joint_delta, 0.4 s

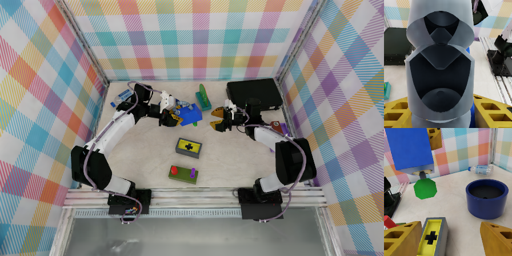R joints 10 86 42 22 -70 -10, 309 -89 216, 15 98 -14, 97 -17 -18, 58. L joints -19 84 70 -33 62 40, 287 56 279, 2 -94 -34, -100 -4 6, 40. Camera -172 1 967, 50 1 -87, -1 -100 -1

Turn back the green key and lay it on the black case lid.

R538581482792420607501 L501502503499497499461
